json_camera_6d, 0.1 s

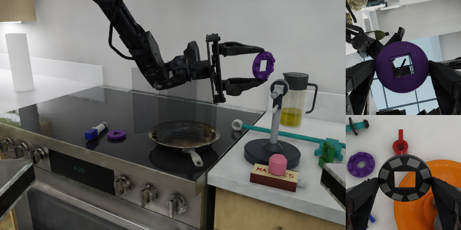R 507 59 614, 56 37 74, 71 25 -66, 58. L 182 -102 642, 98 -12 -16, -17 -88 -44, 58. Camera 397, 0 -94 -33
{"right": {"position": [0.507, 0.059, 0.614], "rotation": [0.432, -0.894, 0.117, 0.705, 0.254, -0.662], "gripper": 0.058}, "left": {"position": [0.182, -0.102, 0.642], "rotation": [0.089, -0.455, 0.886, -0.174, -0.883, -0.436], "gripper": 0.058}}

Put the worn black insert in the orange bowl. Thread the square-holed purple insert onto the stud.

{"right": {"position": [0.563, 0.083, 0.604], "rotation": [0.508, -0.841, 0.188, 0.672, 0.251, -0.696], "gripper": 0.045}, "left": {"position": [0.190, -0.115, 0.637], "rotation": [0.101, -0.466, 0.879, -0.220, -0.872, -0.437], "gripper": 0.045}}
